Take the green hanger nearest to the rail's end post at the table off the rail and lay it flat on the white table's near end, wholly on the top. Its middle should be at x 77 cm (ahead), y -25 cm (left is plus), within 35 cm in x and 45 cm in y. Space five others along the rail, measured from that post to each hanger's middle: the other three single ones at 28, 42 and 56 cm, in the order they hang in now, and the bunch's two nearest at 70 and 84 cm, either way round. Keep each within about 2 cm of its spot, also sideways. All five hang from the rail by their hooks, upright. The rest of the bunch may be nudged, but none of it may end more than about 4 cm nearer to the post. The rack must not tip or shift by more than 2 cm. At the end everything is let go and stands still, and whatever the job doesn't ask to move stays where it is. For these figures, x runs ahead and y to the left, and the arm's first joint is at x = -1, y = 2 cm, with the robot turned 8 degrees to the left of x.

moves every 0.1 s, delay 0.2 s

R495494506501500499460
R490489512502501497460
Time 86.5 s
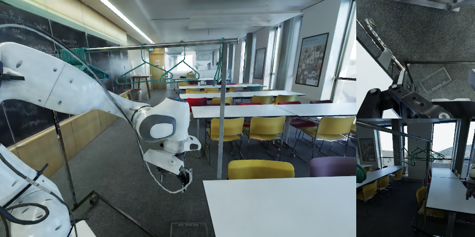C517 R493614391492600504416491553088e400509330

R480476525505502495460
R470465536508503492466
R459454546511504490475
R452447551513505488484
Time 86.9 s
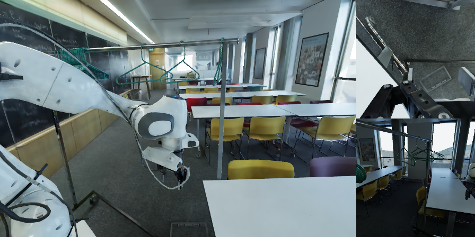C517 R491611395494600504416493553062e398510329

R448444553514506487494
R446444553515506486500
R447445552515506486500
R448446552515506487500
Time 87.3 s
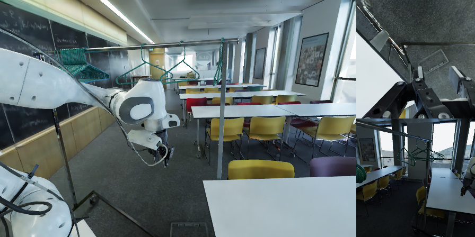C517 R479596411506599514417497555041e388513321

R449447551515507487500
R450448552515506488500
R450447553515506488500
R451445554515506488500
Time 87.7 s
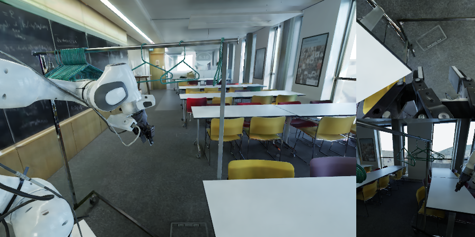C517 R464580428521594527419501559042e379518314

R451444555515506488500
R451444555515506488500
R451444555515505488500
R454444554515506488500
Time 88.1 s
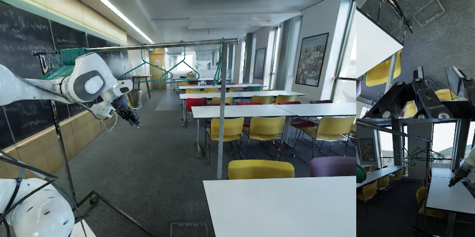C517 R448564445534586538422503563042e373521312

R457444553514506487500
R459444554514507486500
R460445554514507486500
R460447556514507487500
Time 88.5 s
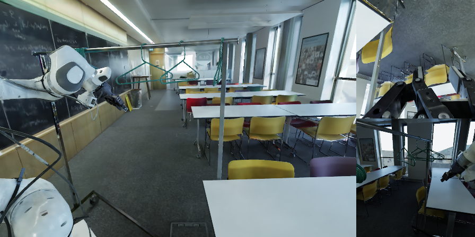C517 R431548461545574550425501566042e368523316

R462449556513506488500
R464450556513505488500
R466451555512505489500
R467453554511505490500
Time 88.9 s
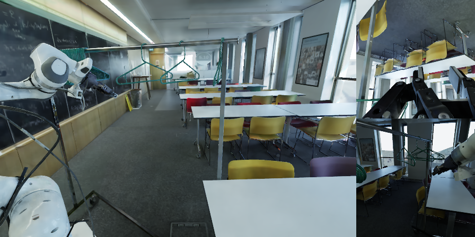C517 R416534475557560556429501570042e360525324

R471456551510504491500
R474459549509504492500
R482467539507503494500
R487474531505503496500
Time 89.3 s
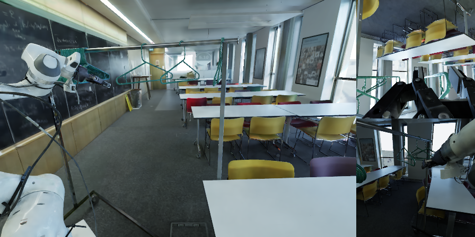C517 R406523488564548560431501572042e355526334

R494482519502503498500
R498488511
R501492505
R502495503
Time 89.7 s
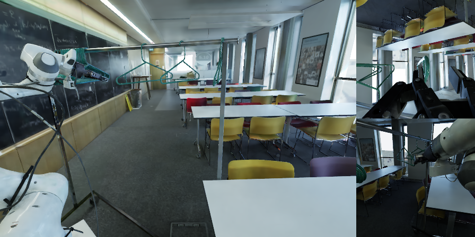C517 R400516497567540562432500573042e352528343

R502496503
R502497503
R501498502
R501500501
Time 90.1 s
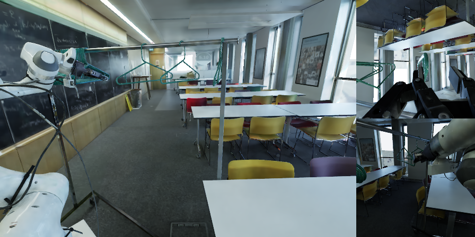C517 R400514498568540561433500574042e353527345

hold
hold
hold
hold
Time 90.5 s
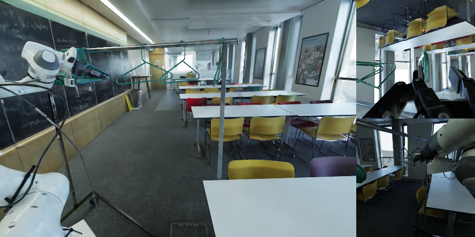C517 R401514499568541561433500575042e354527346

hold
R508504503500499500500
R516507508500498500500
R528513516500497500500
R536517523501495499500
R535518526501495499500
R530518526500496499500
R519513520500496499500
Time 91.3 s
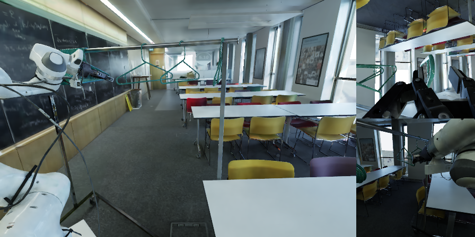C517 R406516501568541560434500575042e355526348

R510508515500496499500
R503503510501496498460
R499500507501496498460
R498499505501497498461
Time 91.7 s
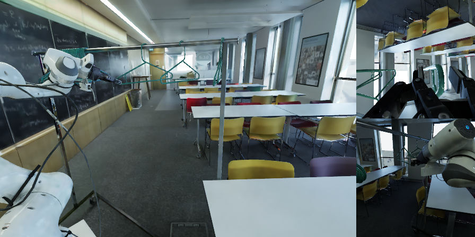C517 R415521507567542561433500574040e358524353

R499500504501497498470
R500499504501497498479
R500499504501497498488
R501500503500498499491
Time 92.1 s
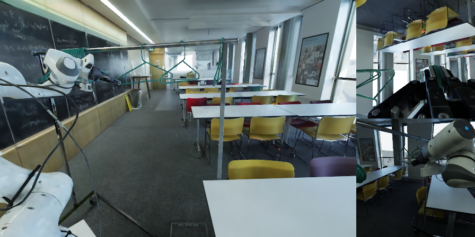C517 R415521508567542561433500574010e358524353

R501500502500498499491
R501500501500499499491
hold
hold
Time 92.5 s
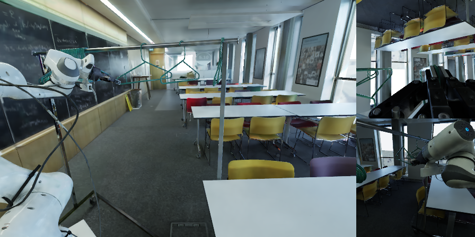C517 R415521509566541563431500573009e358524354

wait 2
R500497499
R500495499
R500495499
R500495499
R500495499
R500495499
R500495499
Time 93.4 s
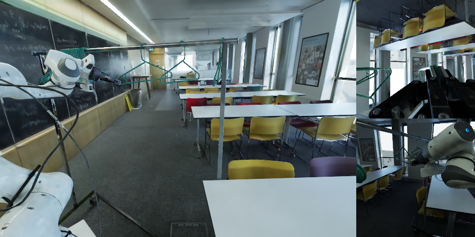C517 R415521509566540563431500572009e358524354

R500496499
R500498499
hold
hold
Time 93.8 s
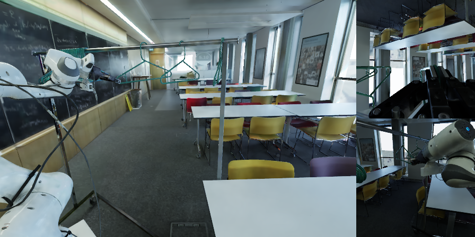C517 R415520509566540564431500572009e358524354

hold
hold
hold
hold
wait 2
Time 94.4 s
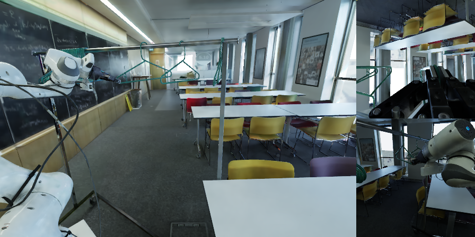C517 R415520509566540563431500572009e358524354

hold
hold
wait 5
R499500498500496500491
R498500495500491500491
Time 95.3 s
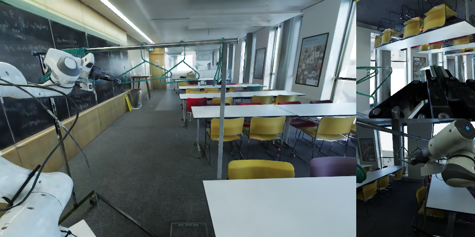C517 R415520509566540563431500572009e358524353

R498501490500484501491
R497503487501477501491
R498507487500475502491
R499511489500476502491
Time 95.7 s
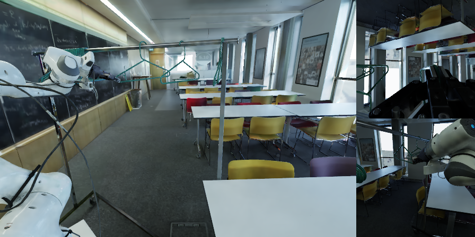C517 R414518507562540568426501567009e360522350

R498514493500477502491
R497513496500479501491
R496513497501481501491
R496512498501483501491
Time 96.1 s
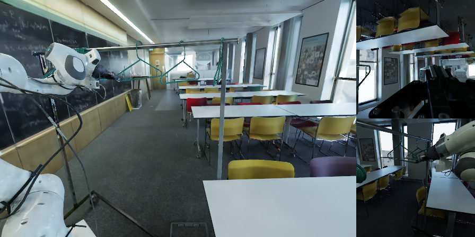C517 R416517503546541579413500550009e370517340

R495514498501486500491
R495517499501488500491
R494516499501492500491
R494513500501495500491
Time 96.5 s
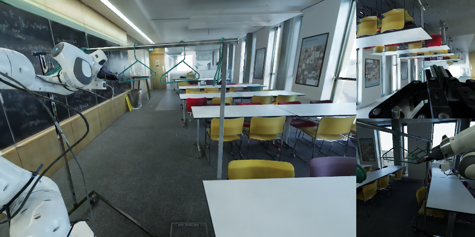C517 R416518502534542585407499537009e378513336

R494510500501496500491
R494509500501497500491
R495509500501497500491
R496509500
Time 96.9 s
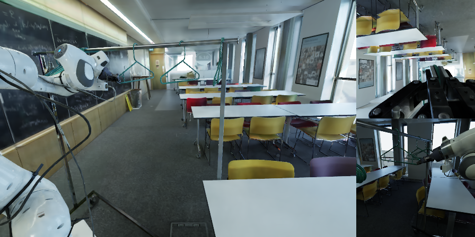C517 R416520502530542586406499534009e381512335

R497508500
R498505499
R499503499
hold
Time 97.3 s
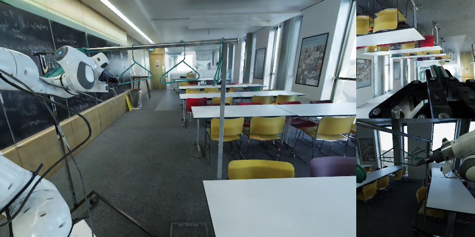C517 R415521502529541587405499532009e382512335

hold
hold
hold
R499499499500500500521
R499499497500500500521
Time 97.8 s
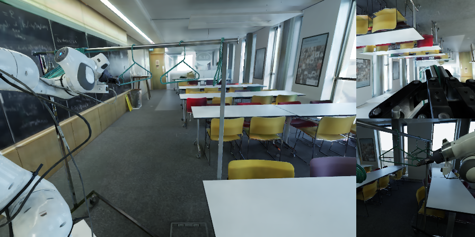C517 R415522502528541587405499531009e382512335

R498499496500500500521
R499499494500501499512
R497496487
R495492480
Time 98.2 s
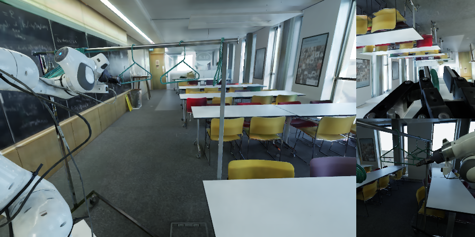C517 R414522502528541587405499531028e382512334

R491486467
R487481456
R477484457501502499500
R467488462503502498500
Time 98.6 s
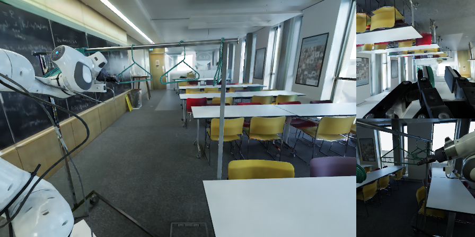C517 R412519498527539588405498530030e381513331

R458500481506502497500
R453510499508503497500
R446516517512503496500
R443519529514503495500
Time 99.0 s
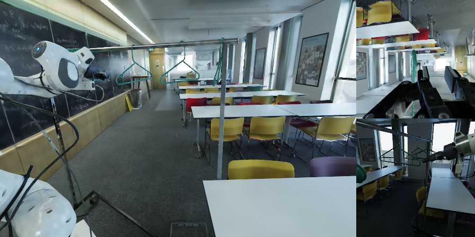C517 R401514490526535590404499528030e375517323

R441520534516503495500
R439520536517502494500
R437518537518501494500
R435516538519500494500
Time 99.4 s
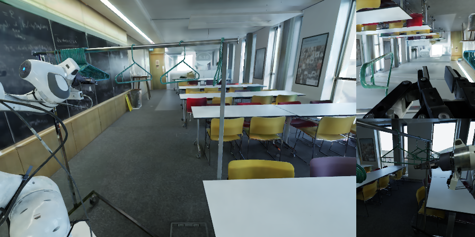C517 R381520498524521595403498525030e362523328

R434515539519499495500
R433515541519499495500
R435515543518499495500
R437514545518498495500
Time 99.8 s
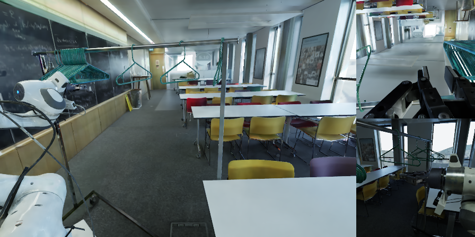C517 R360525507520504598402498520030e344537339

R445513545515499495500
R453512546513499496500
R465509540510499497500
R475507535508500499500
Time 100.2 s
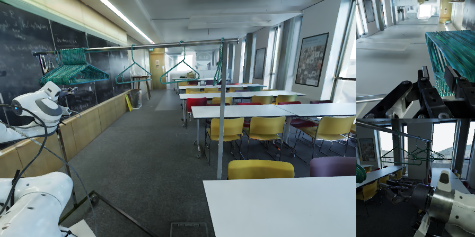C517 R341529517517488598401500517030e332556350

R486505525505500500500
R492505518
R497504513
R498504511
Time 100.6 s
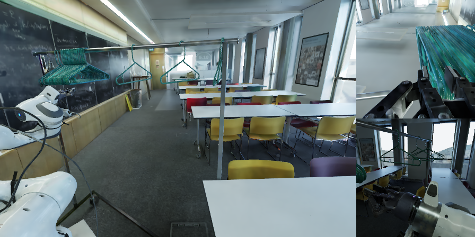C517 R334530524515480597401502515030e329568359

R500503510
R500504510
R501504509
R501504507
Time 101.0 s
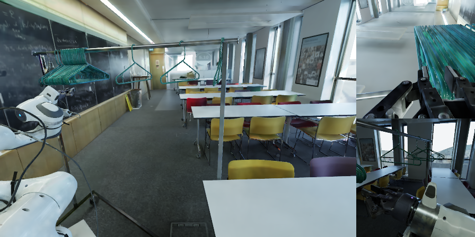C517 R333530525514480597401501515030e329569361

R500503504
R500502501
R500500500
hold
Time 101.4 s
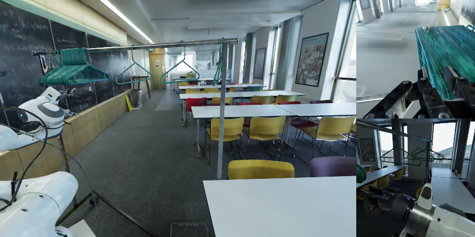C517 R334531527516480597401500516030e329571363

R500499498
R501499498
R501499498
R501499498
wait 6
R501496502
R502492504
R503489508
R503489511
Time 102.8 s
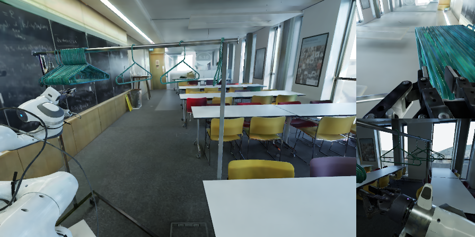C517 R333530527516479597401500516030e329571363

R501488511
R500487511
R499486510
R498485509
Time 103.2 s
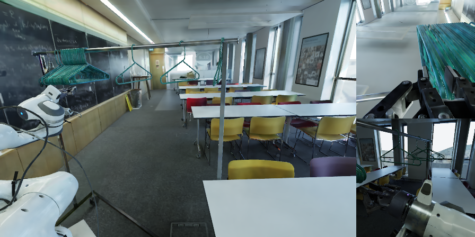C517 R335528527516479596401499517030e329569363

R497484508
R497483508
R501485507498500498500
R505486506498501498500
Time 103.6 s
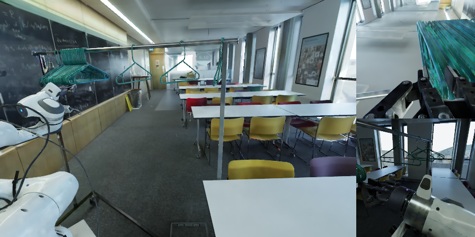C517 R335524528517479596401498517030e330567364

R506489506
R506490505
R503494505499501498470
R501496506499501498470
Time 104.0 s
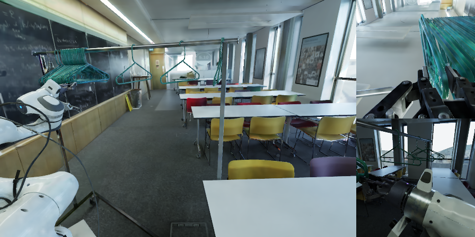C517 R336521528518480596402498518030e331565364

R499498506499500498473
R498498506499500497483
R497498506499500497491
R498498506499500497492
